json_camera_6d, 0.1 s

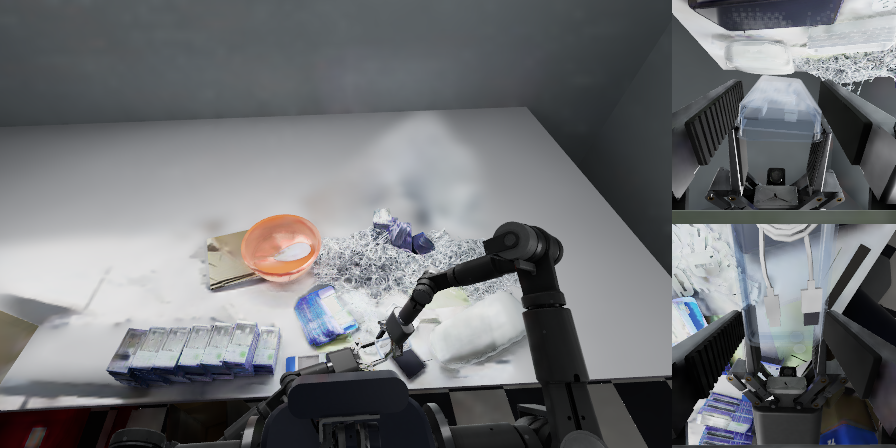R 162 421 1175, -23 68 70, 34 73 -59, 61. L 157 441 1195, 90 -13 41, -38 -68 63, 58. Camera 1280, -1 -67 -74
{"right": {"position": [0.162, 0.421, 1.175], "rotation": [0.911, -0.105, 0.400, 0.344, 0.727, -0.594], "gripper": 0.061}, "left": {"position": [0.157, 0.441, 1.195], "rotation": [-0.193, 0.721, 0.665, -0.383, -0.679, 0.626], "gripper": 0.058}}

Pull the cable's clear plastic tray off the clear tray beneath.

{"right": {"position": [0.162, 0.421, 1.174], "rotation": [0.914, -0.096, 0.395, 0.335, 0.727, -0.599], "gripper": 0.051}, "left": {"position": [0.154, 0.446, 1.202], "rotation": [-0.212, 0.729, 0.650, -0.390, -0.673, 0.628], "gripper": 0.042}}
